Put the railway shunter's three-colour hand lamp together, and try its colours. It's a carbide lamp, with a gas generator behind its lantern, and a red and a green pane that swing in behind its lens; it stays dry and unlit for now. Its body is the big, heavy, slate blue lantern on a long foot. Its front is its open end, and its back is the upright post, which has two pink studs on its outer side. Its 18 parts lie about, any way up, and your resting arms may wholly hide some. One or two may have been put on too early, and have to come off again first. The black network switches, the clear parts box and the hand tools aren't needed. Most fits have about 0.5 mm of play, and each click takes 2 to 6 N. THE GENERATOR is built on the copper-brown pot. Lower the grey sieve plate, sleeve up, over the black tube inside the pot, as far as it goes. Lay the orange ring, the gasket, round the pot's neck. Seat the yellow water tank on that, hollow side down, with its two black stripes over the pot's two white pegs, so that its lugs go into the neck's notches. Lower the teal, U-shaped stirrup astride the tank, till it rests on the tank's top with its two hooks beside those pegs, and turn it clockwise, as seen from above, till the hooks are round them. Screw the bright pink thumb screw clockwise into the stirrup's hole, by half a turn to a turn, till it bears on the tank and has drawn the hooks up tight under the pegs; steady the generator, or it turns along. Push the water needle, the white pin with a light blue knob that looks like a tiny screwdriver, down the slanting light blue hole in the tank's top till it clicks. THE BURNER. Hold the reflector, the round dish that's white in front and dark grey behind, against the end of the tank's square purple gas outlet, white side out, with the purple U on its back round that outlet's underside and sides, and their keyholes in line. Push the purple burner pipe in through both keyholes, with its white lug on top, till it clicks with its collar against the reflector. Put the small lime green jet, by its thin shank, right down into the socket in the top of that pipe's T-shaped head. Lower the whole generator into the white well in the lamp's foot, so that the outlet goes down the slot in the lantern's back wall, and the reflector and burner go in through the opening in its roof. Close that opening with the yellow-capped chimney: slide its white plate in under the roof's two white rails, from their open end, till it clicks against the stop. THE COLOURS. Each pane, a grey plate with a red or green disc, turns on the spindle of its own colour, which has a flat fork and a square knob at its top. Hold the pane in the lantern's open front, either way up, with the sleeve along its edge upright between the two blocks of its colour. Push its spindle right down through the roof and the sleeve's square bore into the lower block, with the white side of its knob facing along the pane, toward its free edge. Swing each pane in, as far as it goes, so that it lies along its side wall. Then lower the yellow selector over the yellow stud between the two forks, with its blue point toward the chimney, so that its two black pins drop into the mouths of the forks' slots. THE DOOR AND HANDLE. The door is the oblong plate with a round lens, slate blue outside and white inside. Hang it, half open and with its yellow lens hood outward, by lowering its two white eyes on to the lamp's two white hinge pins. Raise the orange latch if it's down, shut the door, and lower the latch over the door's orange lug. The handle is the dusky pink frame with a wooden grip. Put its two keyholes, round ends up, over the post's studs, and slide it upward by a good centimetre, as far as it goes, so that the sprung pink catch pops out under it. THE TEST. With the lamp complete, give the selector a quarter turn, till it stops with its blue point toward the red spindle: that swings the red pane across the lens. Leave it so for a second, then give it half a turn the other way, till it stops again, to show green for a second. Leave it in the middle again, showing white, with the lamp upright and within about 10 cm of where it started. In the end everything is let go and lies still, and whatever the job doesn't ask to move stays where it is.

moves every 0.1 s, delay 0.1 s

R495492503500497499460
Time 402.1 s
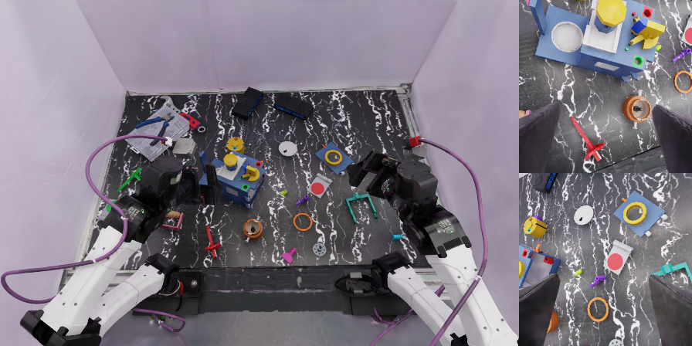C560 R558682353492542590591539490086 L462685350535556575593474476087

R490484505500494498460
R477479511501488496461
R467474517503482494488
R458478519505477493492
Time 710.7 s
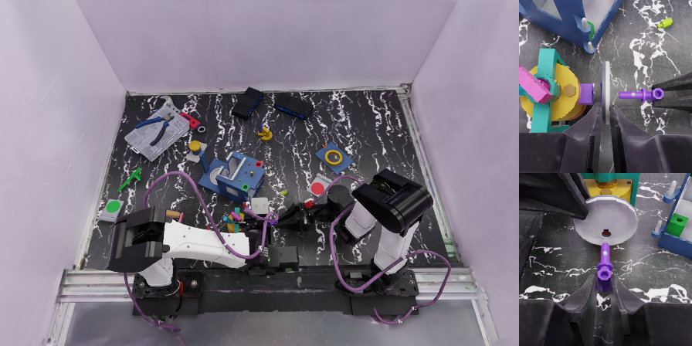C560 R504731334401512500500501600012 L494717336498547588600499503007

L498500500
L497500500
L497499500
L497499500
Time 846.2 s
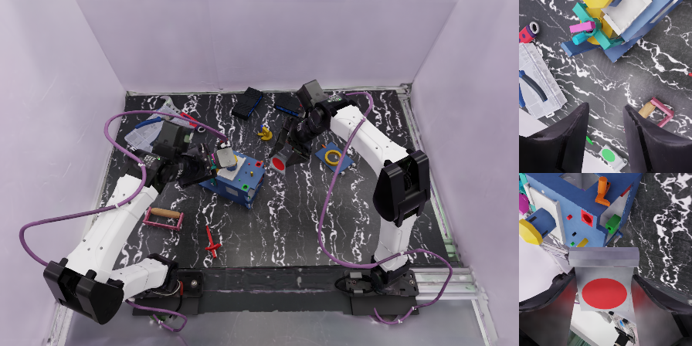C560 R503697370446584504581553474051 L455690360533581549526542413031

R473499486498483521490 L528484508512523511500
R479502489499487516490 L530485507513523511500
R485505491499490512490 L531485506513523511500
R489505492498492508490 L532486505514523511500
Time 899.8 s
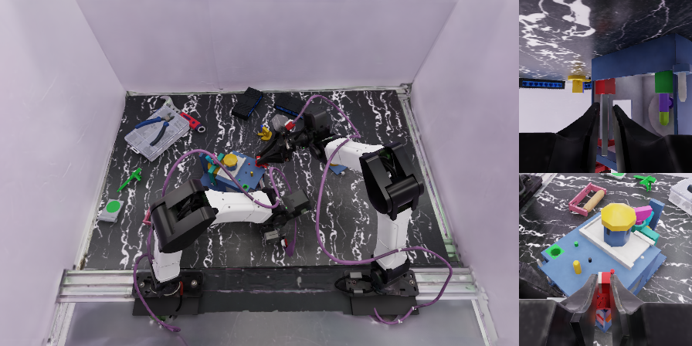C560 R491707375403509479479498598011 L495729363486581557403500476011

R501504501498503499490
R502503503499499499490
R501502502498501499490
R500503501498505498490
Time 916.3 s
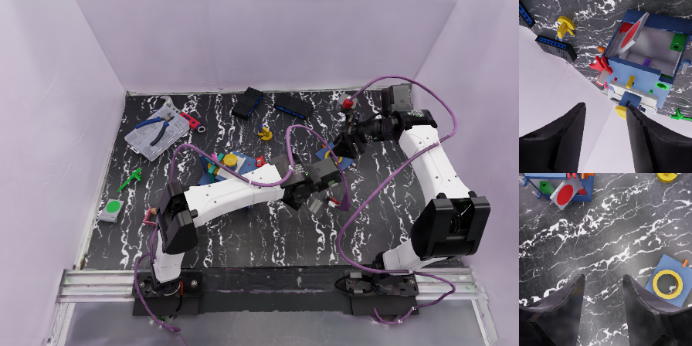C560 R545691374422555529540508591037 L507696357499585552445543428038

R547504480490528487500 L494508502491474485500
R546507480490529487500 L495509502491474485500
R546509480490529488500 L496509501491474485500
R545510478491530489500 L497509501491473485500
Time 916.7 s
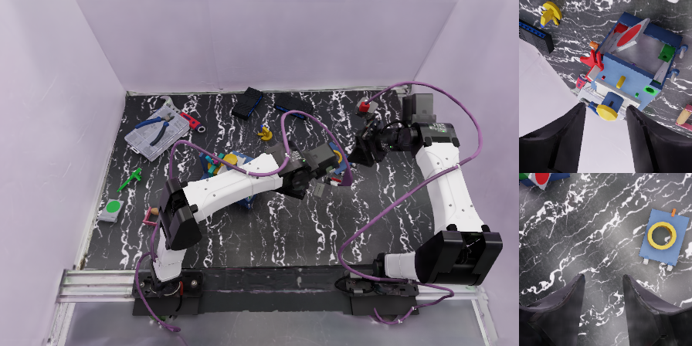C560 R559689366439565546564507576037 L505694359500588548473546416038

R544509478492530490500 L497509502491473485500
R543511478492531490500 L497510502491473485500
R541512478493531491500 L497510502491473485500
R540515478494531492500 L498510502491473485500
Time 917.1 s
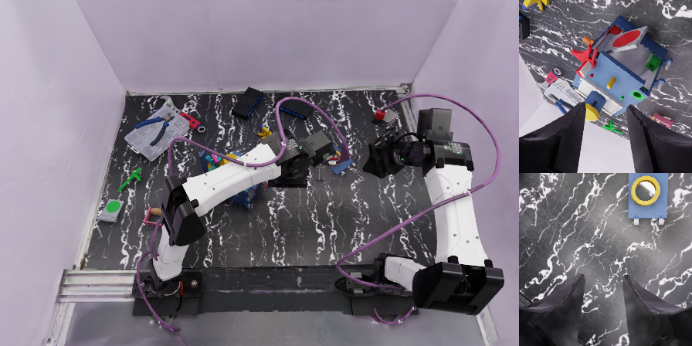C560 R568689358457571556582505557037 L505694361501589545501545411038

R540518478494532492500 L500510502492473485500
R535521483495528493500 L500510503492473485500
R530523488496523494500 L500510503491473485500
R522518497497516495500 L501509504491472485500
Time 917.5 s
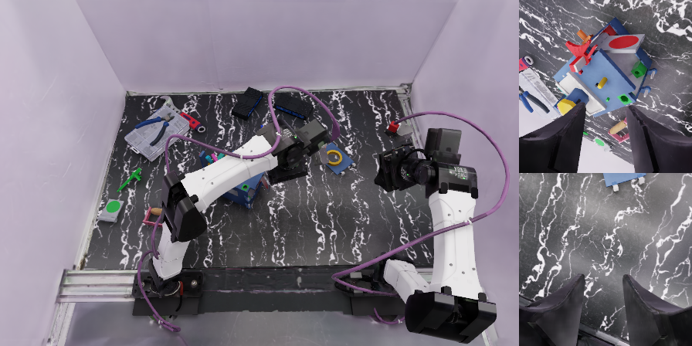C560 R575693350474574562593502536037 L504694362502591542525540412038

R517510504499511496500 L501509505491472485500
R514502510501507496500 L502509505491472486500
R512500510502505496500 L501510504491473486500
R511500509501505496500 L502509504491473486500
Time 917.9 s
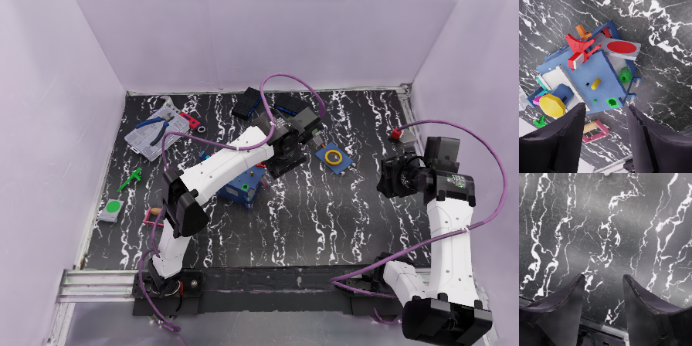C560 R578697347481576562596502527037 L503694365503592539555531422038

R511501509501505496500 L501509505491473486500
R509500508501504497500 L502508506491472486500
R506500506500502498500 L503509507491472486500
R504500503 L503509507490472486500
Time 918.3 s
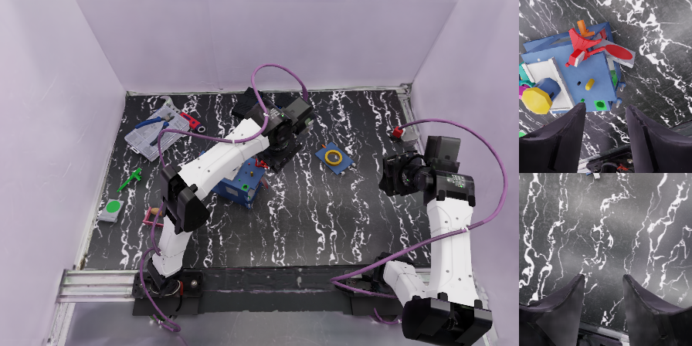C560 R580697349485576564597499524037 L503694368505593536576520438038

R502500501 L503509507490472486500
L502508508491472486500
R499498500 L502508508491472487500
R499497500 L502508509491472487500
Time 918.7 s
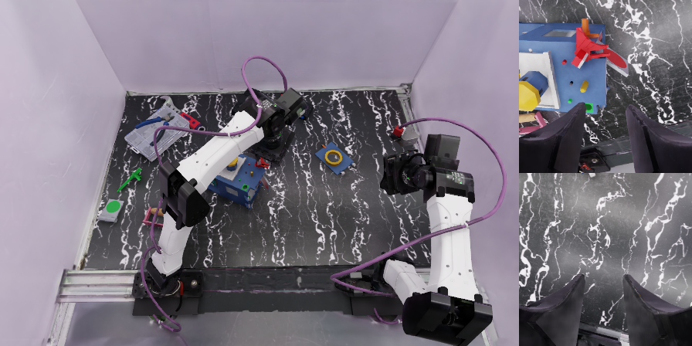C560 R581698349486577562597499523037 L502695372506594532591508459038

R499497500 L503507510490472487500
R499497500 L502508510490472487500
R499497500 L501508510490472487500
R499497500 L500508510490472488500
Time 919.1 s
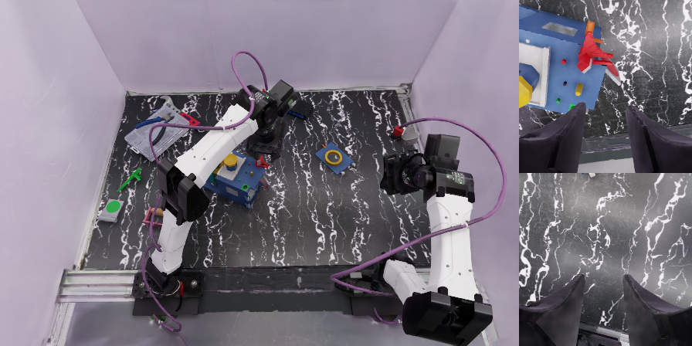C560 R581698349486577562597499523037 L501695376508595529599497484038

R499497500 L500508510490472488500
R499497500 L499510510489472488500
R499498500 L499510511489472489500
R499498500 L497511510488472489500
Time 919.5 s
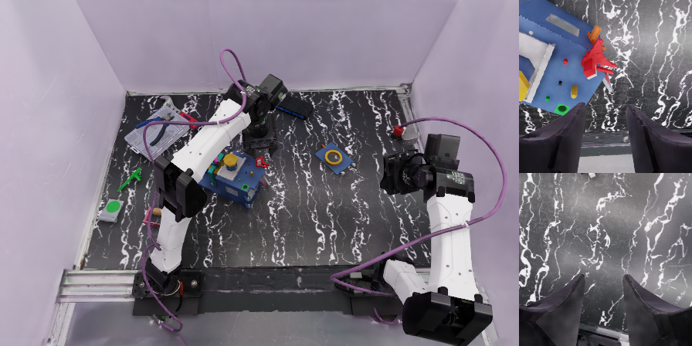C560 R581697349486577562597499523037 L499695379509596526599488510038

L497513509488473490500
L499512505490479492500
L499513500490484494500
R499501499 L499515496490489496500
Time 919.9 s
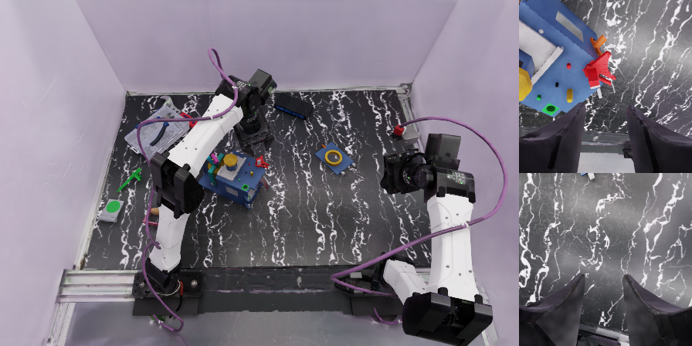C560 R581697350487577563597499523037 L497696383510597523593483533038

L497517495490490497500
L495516495490490498500
L494515495490490498500
L495513496491492497500
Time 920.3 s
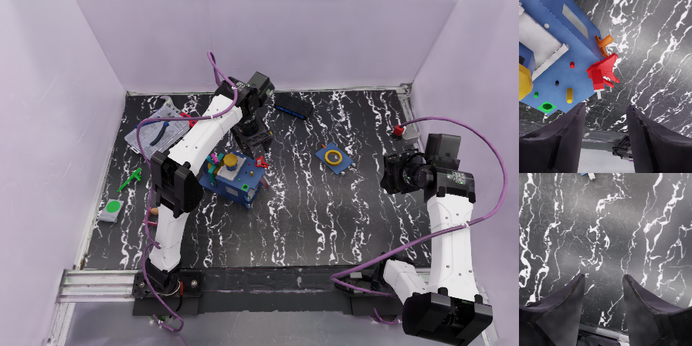C560 R581697350486577563597499523037 L496699382509598519589484542038

L496512495492494498500
L497510495493496498500
L499507496495498498500
L500507495495498498500
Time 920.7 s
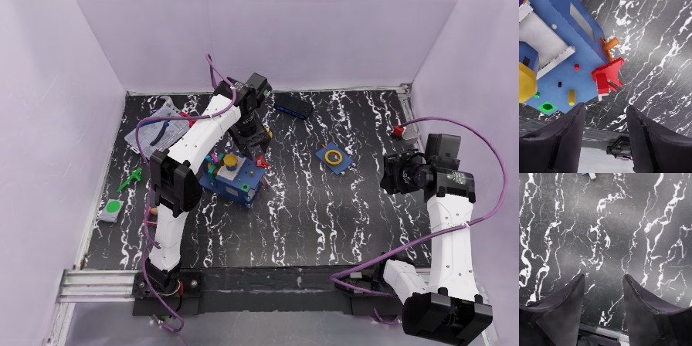C560 R581697349486577563597499523037 L494700383508598516587485548038

L500507495495498498500
L500507495495499498500
L500505497496499498500
L500502499498499498500
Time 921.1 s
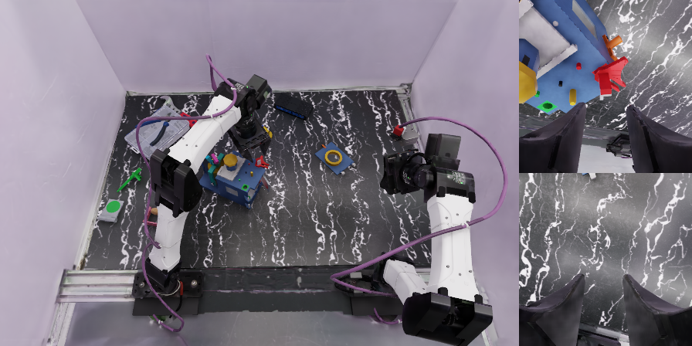C560 R581697349486577563597499523037 L494701382508599514586486549038

hold
hold
L501499501
L501498502
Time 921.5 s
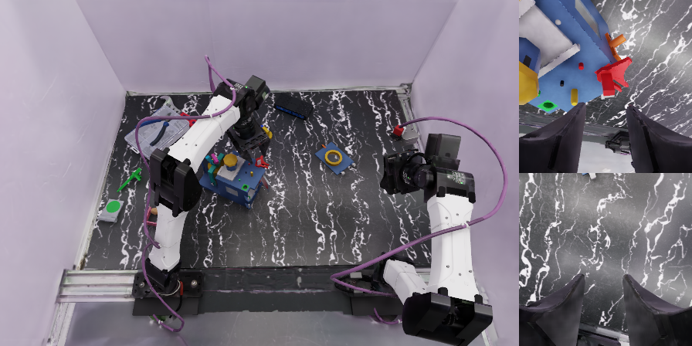C560 R581697349486577563597499523037 L494702381509599511585487550038

L501498502
L502504502500501501500
L503509502499501502500
L504512502499501503500
L504513502498502503500
L503515502498501502500
L503515502
L503514502
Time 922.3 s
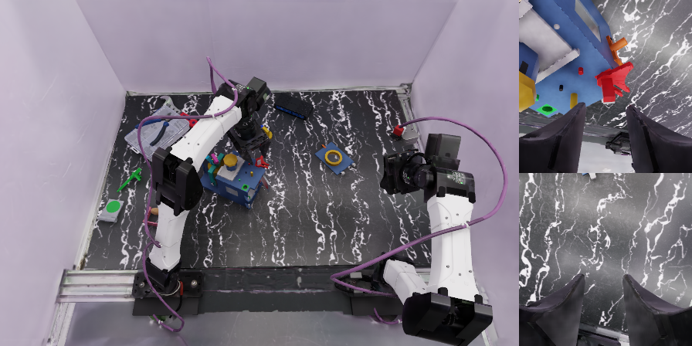C560 R581697349486577563597499523037 L494705381508599510586488550038

L503515502
L503514502
L502511502
L502508501
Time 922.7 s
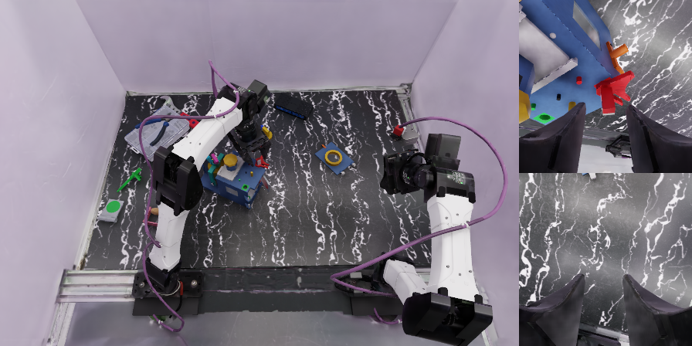C560 R581697349486577563597499523037 L494707381508599509586489550038

L502505501
L501504500
L501504500
L501504499
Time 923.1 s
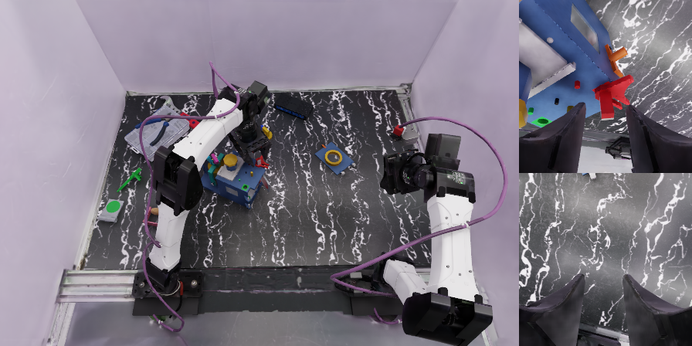C560 R581697349486577563597499523037 L495708382508599509586488550038

L501503499
L501503499
L501503499
L501502499
L500502499
hold
L499502500
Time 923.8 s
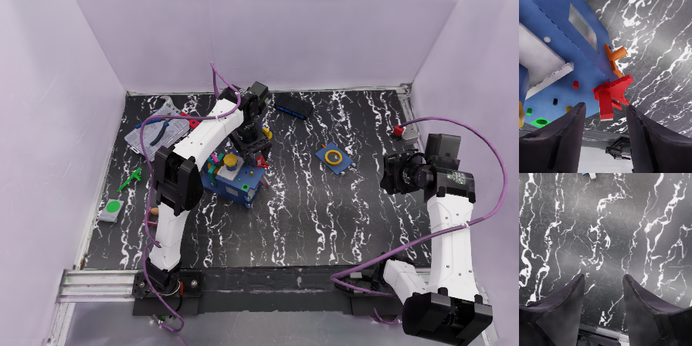C560 R581697349486577563597499523037 L495709381508599509586488550038

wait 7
L500500501501500501471
L500500500501500501471
L500500500500500500479
hold
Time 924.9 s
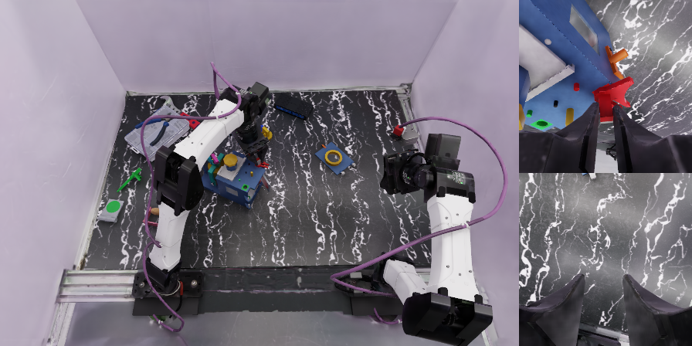C560 R581697349486577563597499523037 L495709382507599509586489550012

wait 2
L500500500500500500505
hold
L500500500501508501500
L500499500503516502500
L500499500504523502500
L500499501505528503500
L500499501505530503500
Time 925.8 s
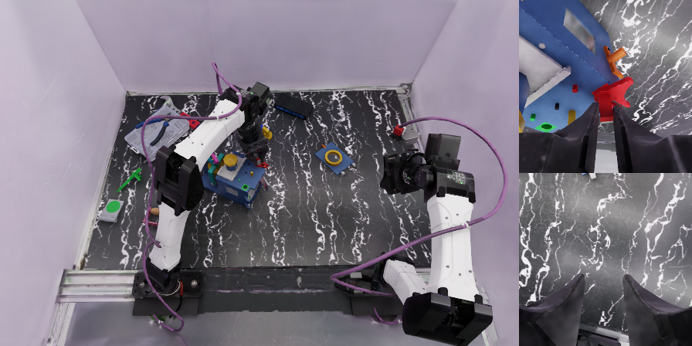C560 R581697349486577563597499523037 L495709381508599511591488540012

L501499501505532503500
L501499501505532503500
L501499500505532503500
L501499500504532504500
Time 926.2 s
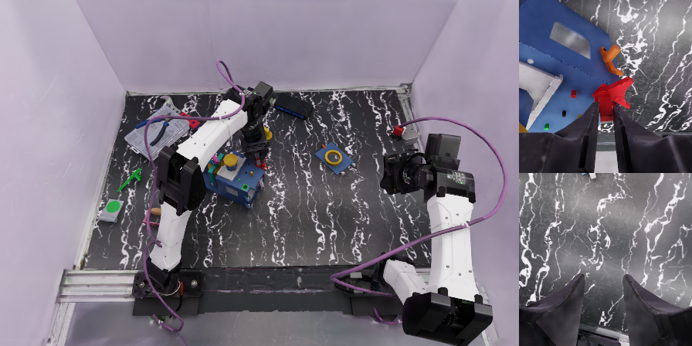C560 R581697349486577563597499523037 L496709381509599512598489514012

L501499500504532504500
L501499500504532504500
L500499500503532503500
L501499500503531503500
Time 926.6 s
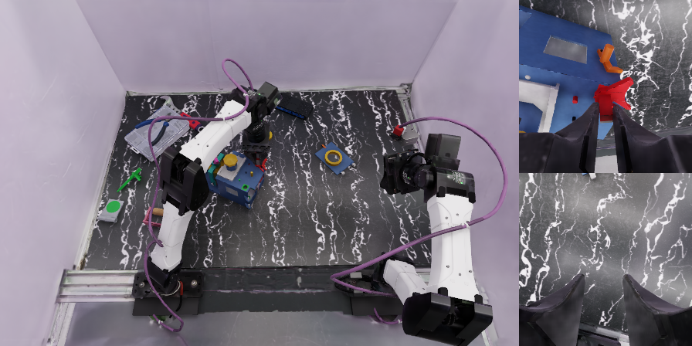C560 R581697349486577563597499523037 L496709381510599514599492489012

L501499500503531504500
L501499500503531503500
L501499500503531503500
L501499500503531503500
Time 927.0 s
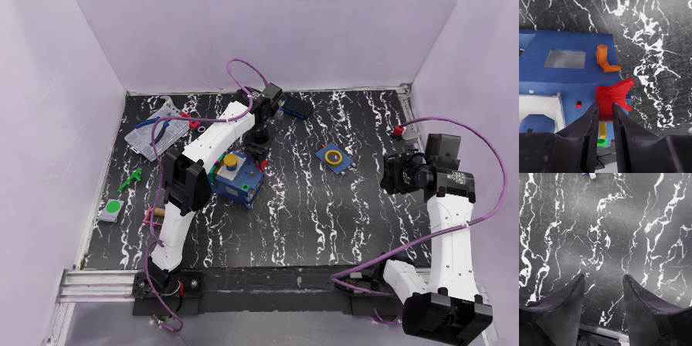C560 R581697349486577563597499523037 L497709380511598514592496462012

L501499500503531504500
L501499500503531504500
L500499499502531504500
L500499499502531504500
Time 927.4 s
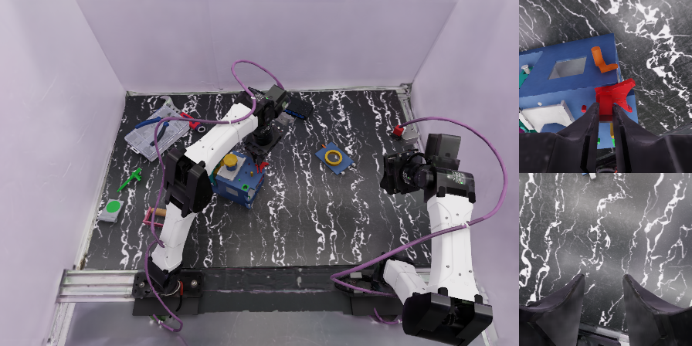C560 R581697349486577563597499523037 L497709379511598514576500436011

L500500499502532505500
L500500499502532505500
L500500499501532505500
L500500499501531505500
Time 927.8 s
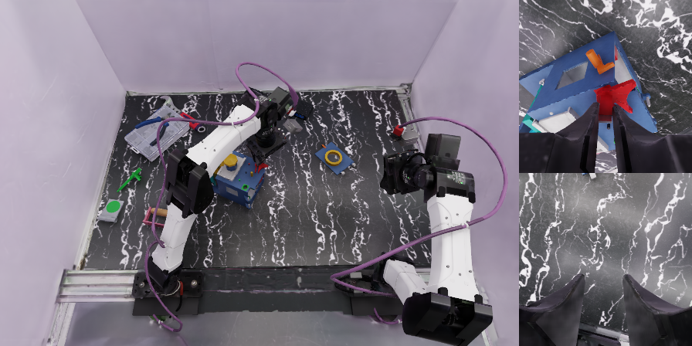C560 R581697349486577563597499523037 L497710378512599513556504417012

L500500498501531505500
L500500498501531505500
L500500498502532505500
L500500498502532505500
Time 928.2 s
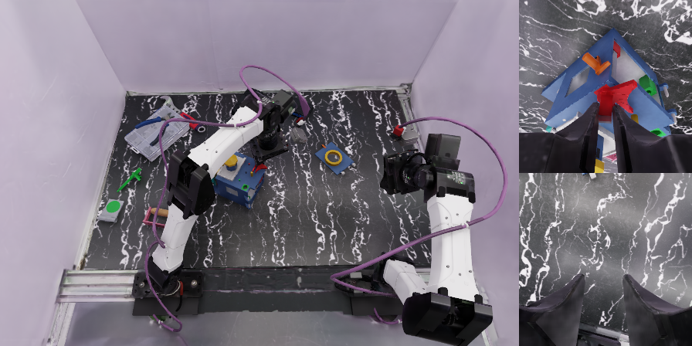C560 R581697349486577563597499523037 L496710378511599511531507405012

L500500498502532504500
L499500498502532504500
L500500498501532504500
L499500498501532504500
